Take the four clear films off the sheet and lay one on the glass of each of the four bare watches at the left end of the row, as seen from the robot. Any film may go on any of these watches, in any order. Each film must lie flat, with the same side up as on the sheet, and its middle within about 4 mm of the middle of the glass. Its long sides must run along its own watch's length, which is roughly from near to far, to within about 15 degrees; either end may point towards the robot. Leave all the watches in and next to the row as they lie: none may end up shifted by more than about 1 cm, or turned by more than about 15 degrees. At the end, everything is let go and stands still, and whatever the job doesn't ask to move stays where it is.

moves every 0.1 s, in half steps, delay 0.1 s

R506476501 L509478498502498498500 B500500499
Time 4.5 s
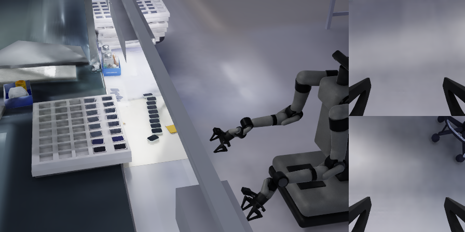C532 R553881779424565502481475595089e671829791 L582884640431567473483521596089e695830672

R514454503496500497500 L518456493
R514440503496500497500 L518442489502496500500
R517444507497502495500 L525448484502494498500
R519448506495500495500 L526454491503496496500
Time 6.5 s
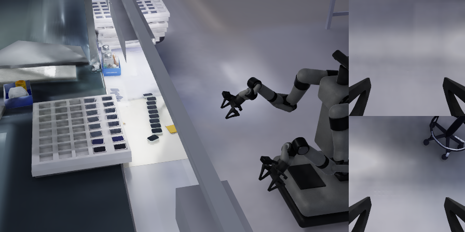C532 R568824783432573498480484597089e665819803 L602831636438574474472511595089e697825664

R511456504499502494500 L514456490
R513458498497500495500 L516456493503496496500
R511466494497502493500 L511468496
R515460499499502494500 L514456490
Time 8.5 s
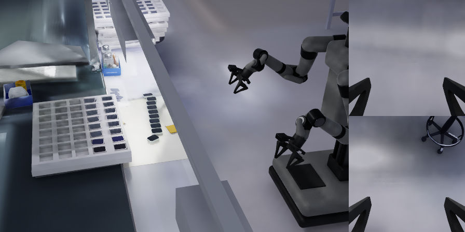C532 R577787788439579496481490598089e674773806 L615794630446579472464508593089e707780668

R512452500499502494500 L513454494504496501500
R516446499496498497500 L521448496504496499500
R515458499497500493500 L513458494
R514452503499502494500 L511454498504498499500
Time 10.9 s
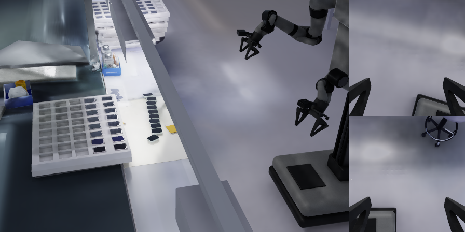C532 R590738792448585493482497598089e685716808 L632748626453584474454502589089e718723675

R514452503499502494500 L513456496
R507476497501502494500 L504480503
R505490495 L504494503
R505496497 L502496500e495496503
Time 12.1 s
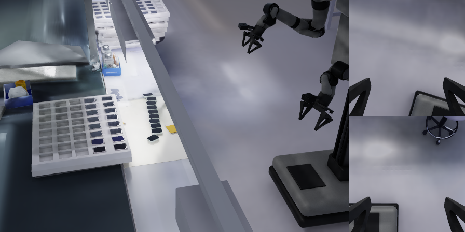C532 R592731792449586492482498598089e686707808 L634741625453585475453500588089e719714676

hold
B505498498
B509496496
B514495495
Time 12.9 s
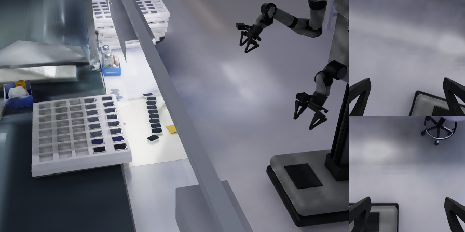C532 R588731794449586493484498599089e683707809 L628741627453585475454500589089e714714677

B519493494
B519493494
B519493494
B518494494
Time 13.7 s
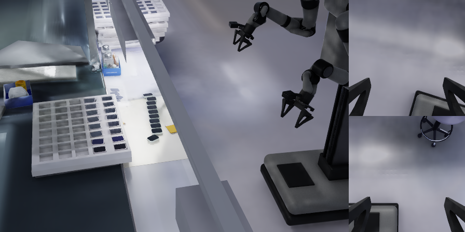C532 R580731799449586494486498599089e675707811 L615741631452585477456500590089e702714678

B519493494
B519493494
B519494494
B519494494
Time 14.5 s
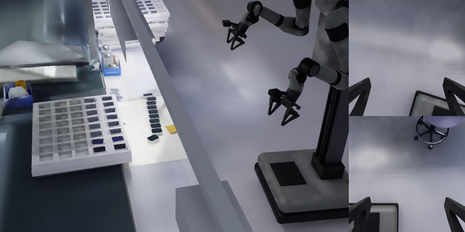C532 R571731804449586496489498599089e667707814 L602741635452585478458500591089e691714680

B519494494
B519494494
B519494494
B519493494
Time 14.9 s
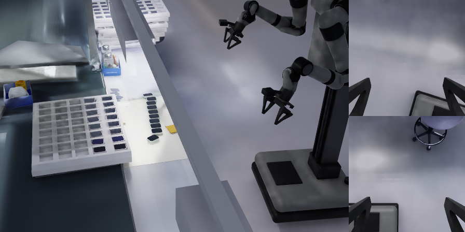C532 R567731807449586496490498600089e662707815 L595741637451585479460500592089e684714681

B519493493
B519493493
B519494494
B518494494
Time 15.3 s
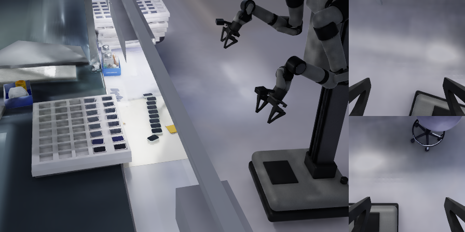C532 R563731809449586497491498600089e659707816 L589741640451585479461500592089e679714682

B518494494
B518494494
B518493494
B519493494
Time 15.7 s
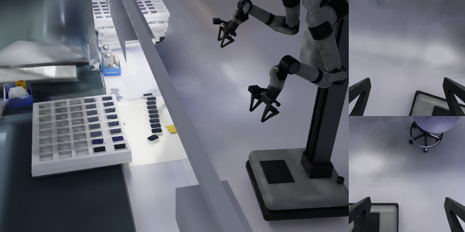C532 R559731812449586498493498600089e655707818 L583741642451585480462500593089e674714684

B519493494
B519494494
B519494494
B519494494
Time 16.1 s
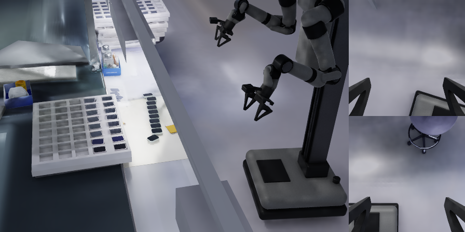C532 R555731815449586498494498600089e651707819 L577741644451585480463500593089e668714685

B519493494
B519493494
B518493494
B518494494
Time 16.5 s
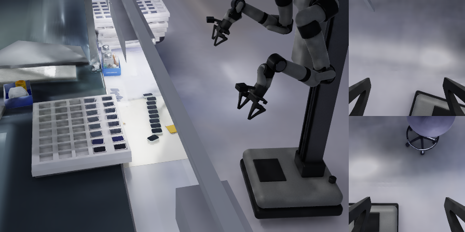C532 R551731818449586499495498600089e647707821 L571741647450585481465500593089e662714686

B518494494
B519494494
B519494494
B519493494
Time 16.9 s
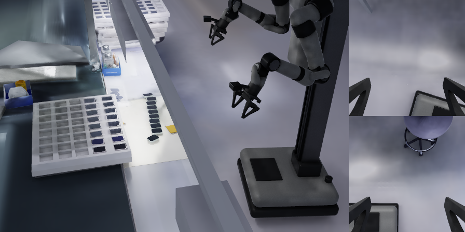C532 R547731820449586500497498600089e643707823 L565741649450585482466500594089e657714688

B519493494
B519493494
B519494493
B519494494
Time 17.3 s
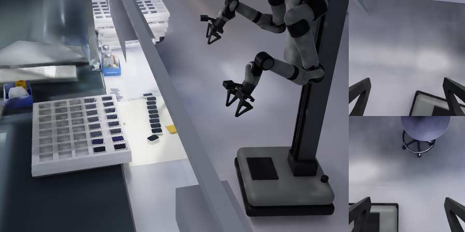C532 R543731823449586500498498600089e639707824 L558741652450585482467500594089e651714689

B518494494
B518494494
B518494494
B519494494
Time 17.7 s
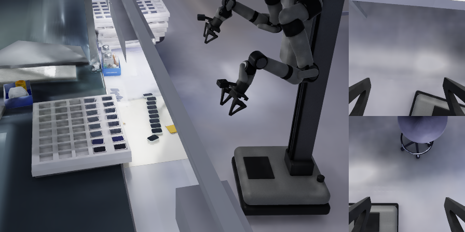C532 R539731826449586501499498600089e635707826 L552741655450585483468500595089e645714691

B519493494
B519493494
B519493494
B519494494
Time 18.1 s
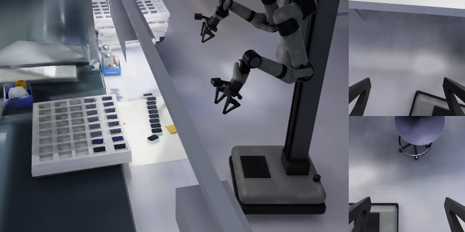C532 R535731829449586502500498600089e631707828 L546741658450585484469500595089e640714692

B519494493
B518494494
B518494494
B518494494
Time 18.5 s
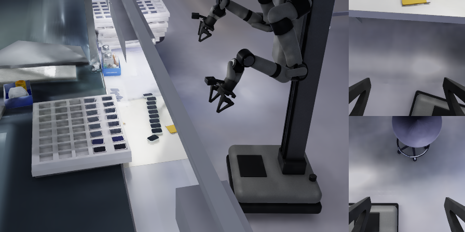C532 R532731832449586502502498600089e628707829 L540741661449585484471500596089e634714694

B519494494
B519494494
B519493494
B519493494
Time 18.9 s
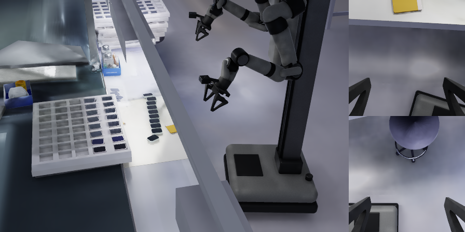C532 R528731835449586503503498600089e624707831 L534741664449585485472500596089e628714696

B519493494
B519494494
B519494494
B518494494
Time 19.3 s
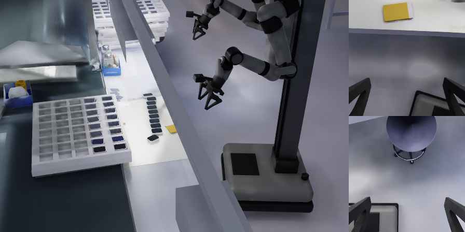C532 R524731839449586504504498600089e620707833 L528741667449585486473500596089e623714698

B518494493
B518494493
B519494494
B519494494
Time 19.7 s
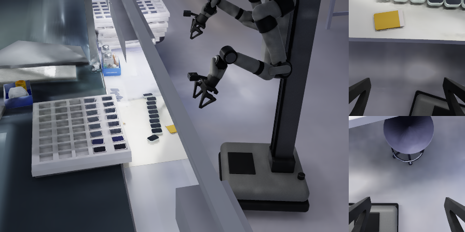C532 R520731842449586504506498600089e616707835 L521741670449585487475500597089e617714700

B519494494
B519493494
B519493494
B519493494
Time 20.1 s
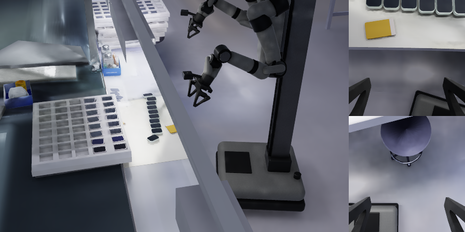C532 R517731845449586505507498600089e613707837 L516741673449585487476500597089e612714702

B519494494
B518494494
B518494494
B518494494
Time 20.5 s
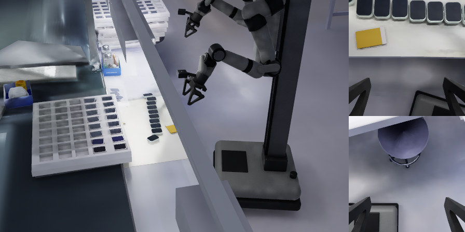C532 R513731848449586506508498600089e609707839 L510741677448585488477500597089e606714704

B519494494
B519494494
B519494494
B519494494
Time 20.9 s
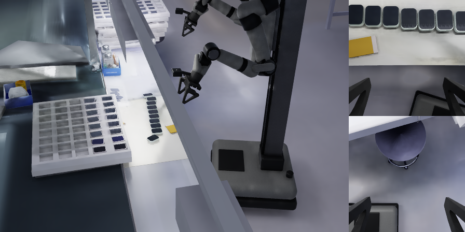C532 R509731852449586506510498600089e605707842 L504741680448585489478500598089e600714706

B519494494
B519494494
B519494494
B518494494
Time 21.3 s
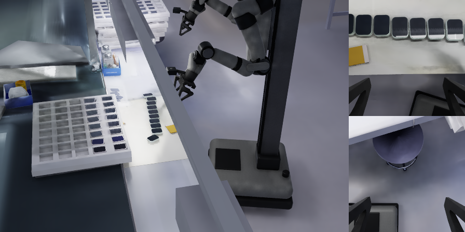C532 R506731855449586507511498599089e602707844 L499741683448585489480500598089e595714708

B518493493
B518493494
B519494494
B519494494
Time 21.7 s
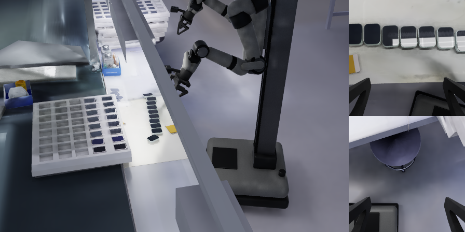C532 R503731859450586508512498599089e598707846 L493741687448585490481500598089e590714710

B519494494
B519494494
B519494494
B519494494
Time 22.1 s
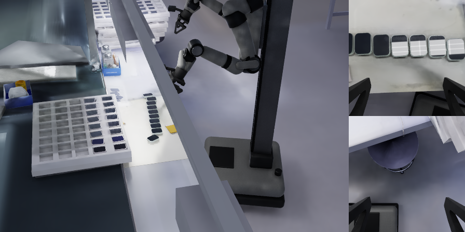C532 R499731862450586508514498599089e594707848 L488741691448585490482500598089e585714713

B519494494
B518494494
B518494494
B518494494
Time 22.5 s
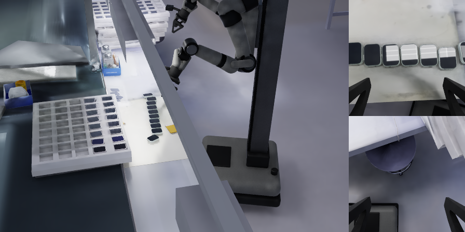C532 R496731866450586509515498599089e591707850 L482741694448585491483500599089e579714715

B519494494
B519494494
B519494494
B519494494
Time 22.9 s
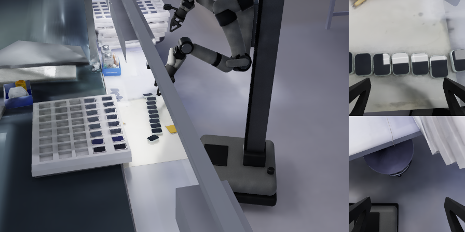C532 R493731869450586510516498599089e587707853 L476741698448585492485500599089e574714718

B519494494
B519494494
B519493493
B518493493
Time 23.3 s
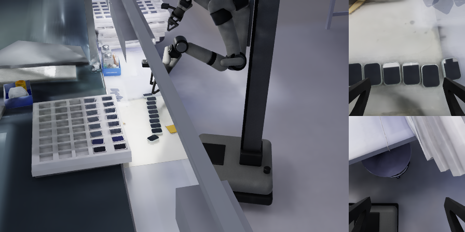C532 R489731873450586510517498598089e584707855 L471741702448585493486500599089e569714720

B518494494
B518494494
B519494494
B519494494
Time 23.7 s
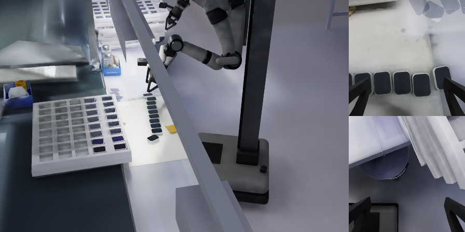C532 R486731877450586511519498598089e580707858 L466741706447585493487500599089e564714723

B519494494
B519494494
B514496496
B509497498
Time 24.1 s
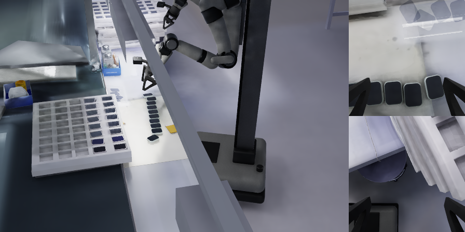C532 R483731880450586512520498598089e577707860 L460741710447585494489500599089e559714726

B505499499
hold
hold
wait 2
L494502501502492500460
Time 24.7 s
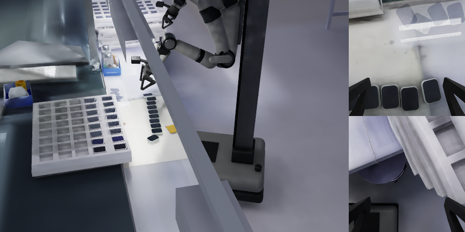C532 R482731881450586512520498598089e576707861 L459741711447585494489500599089e557714727

L491508504502484500460
L477512509504474501474
L471516510507466503495
L466516513509464504500
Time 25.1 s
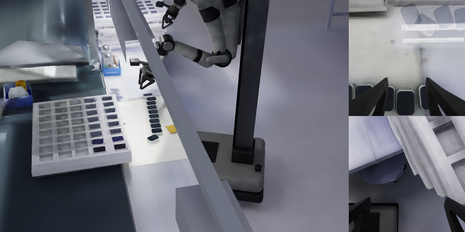C532 R482731881450586512520498598089e576707861 L457744712449585489476498597046e553716736

L464514513507464505500
L463510509507462505500e439480604
L462508512509464504500e433470605
L456506517511464506500
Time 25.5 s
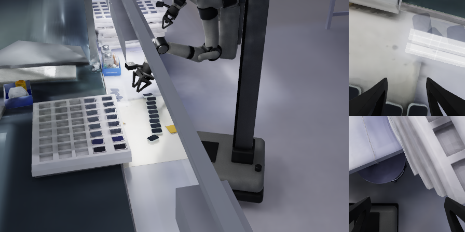C532 R482731881450586512520498598089e576707861 L450748712452585478450495587047e542714755

L457506511509464504500
L462506505507464503500
L460504504507464503500e426432568
L460502504507464505500e419414565
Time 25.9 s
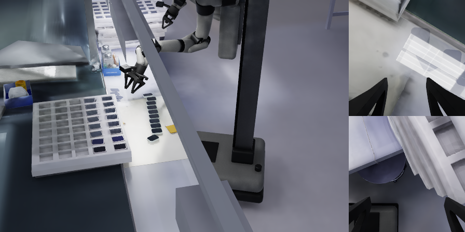C532 R482731881450586512520498598089e576707861 L443751713456585470430489570047e528705770

L453498511509466506500
L448496514509468506500
L455492509505470505500e418382516
L461482510503480505500e442406505
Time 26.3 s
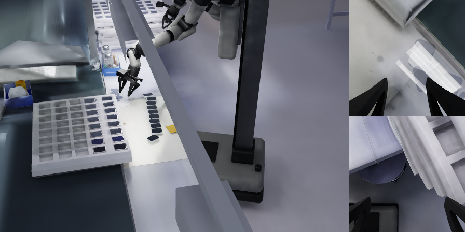C532 R482731881450586512520498598089e576707861 L437755711465586463414485548047e513688778

L456476513504486507500
L464486501503484505500
L478492490500484502500
L485484485498492502500
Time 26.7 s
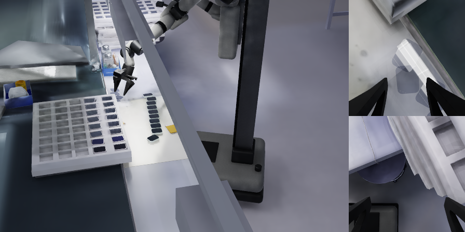C532 R482731881450586512520498598089e576707861 L432756714468587462408482535047e503670776

L483482487498492502500
L485492487498486502500e472444451
L490500490500490502500
L485490485
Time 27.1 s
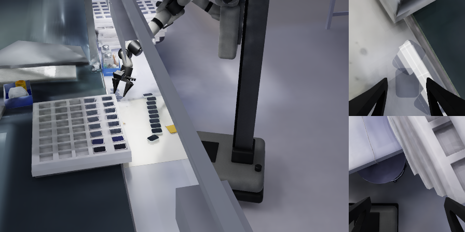C532 R482731881450586512520498598089e576707861 L430757714470587461407481530047e499663770

L493490483
L500496492
hold
hold
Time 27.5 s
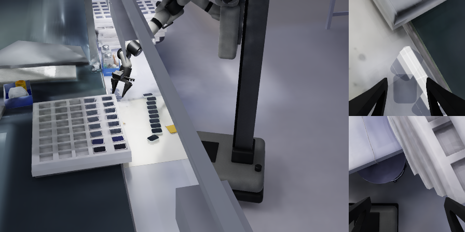C532 R482731881450586512520498598089e576707861 L429756712470586460407481530047e498662768

hold
hold
hold
hold
L499498496
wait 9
L503502504
L505506507498502500500
L504504507
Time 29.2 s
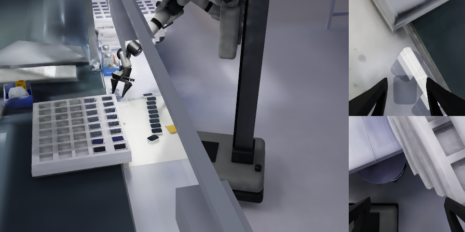C532 R482731881450586512520498598089e576707861 L429756712470586459406481530047e498663768

L504510509
L502512508e498494490
L503508504e497490486
L502504502
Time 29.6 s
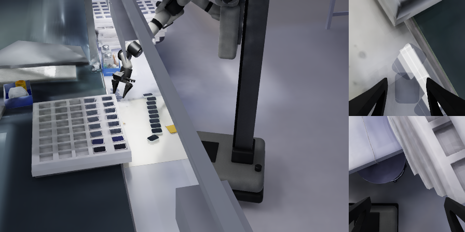C532 R482731881450586512520498598089e576707861 L431759714470586459406482530047e498663768

L493492493
L493494493
L496500499
hold
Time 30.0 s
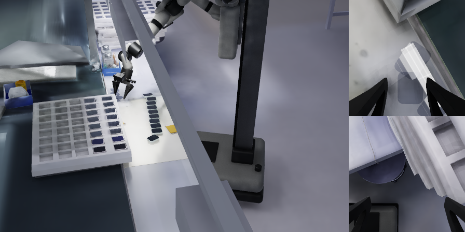C532 R482731881450586512520498598089e576707861 L431760713470586459406482529047e498662767

L500500498
L499502496
hold
L500504498
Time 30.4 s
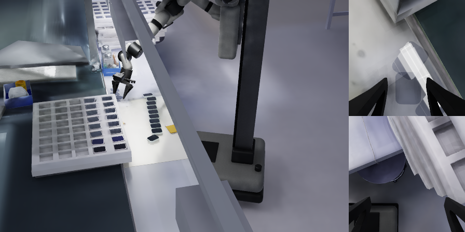C532 R482731881450586512520498598089e576707861 L430760713470586459406482530047e498662766

hold
L502504500
hold
L500504500e498496490
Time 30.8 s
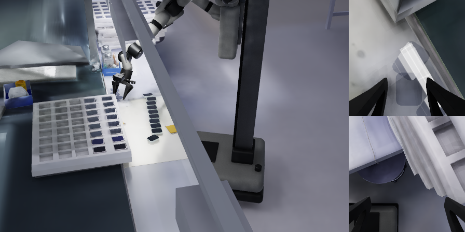C532 R482731881450586512520498598089e576707861 L430760713470586459406482530047e498663766

L498504500e498496488
L502504498
L500500500
hold
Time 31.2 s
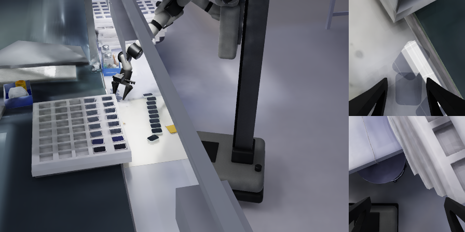C532 R482731881450586512520498598089e576707861 L430761713470586459406481530047e498663764

hold
hold
L500500500500500500481
L500500500500500500481
L504500499500498498490
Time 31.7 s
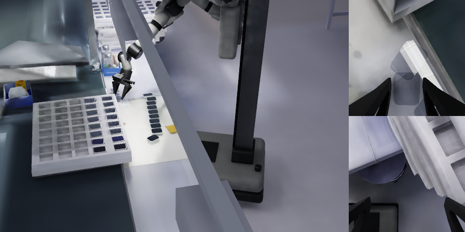C532 R482731881450586512520498598089e576707861 L429761713469586459407481530032e498663764

L504500499
hold
hold
L504492499500500500507
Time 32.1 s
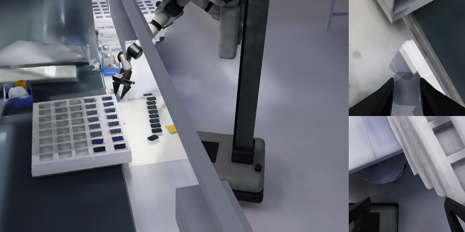C532 R482731881450586512520498598089e576707861 L429761713469586459407481530032e498662764

L504484499
L506470501
L500460512
L489466518
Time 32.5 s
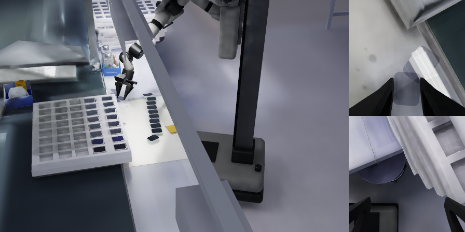C532 R482731881450586512520498598089e576707861 L433758711471586457406483528032e498661766

L487482517
L492492510
L494494509
L495494507
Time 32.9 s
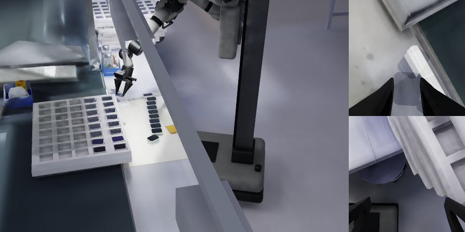C532 R482731881450586512520498598089e576707861 L432756712470586458406481529032e498659768

L497496505
L498496500
L498496500
L498496500
L498496500
L500496500
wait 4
L516496491500508498500
L531496482499516496500
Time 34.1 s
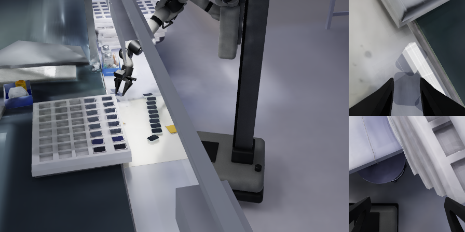C532 R482731881450586512520498598089e576707861 L432756713469586459407481531032e498659769

L544494465498522492500
L547492458500528492500
L538492464499520494500
L536492458499520494500
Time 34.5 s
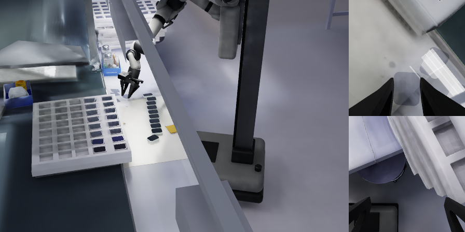C532 R482731881450586512520498598089e576707861 L441755705467587463412486546032e499658772

L536494456501528494500
L532492455499522494500e502520500
L532494447496522493500e501524494
L540498445498528490500
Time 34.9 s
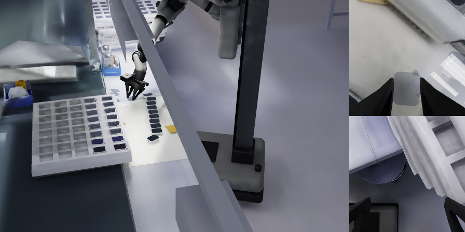C532 R482731881450586512520498598089e576707861 L446753697464588469421489561032e499660772

L540502453500522492500
L538496437496520493500
L536492434496526493500
L533492442496520493500
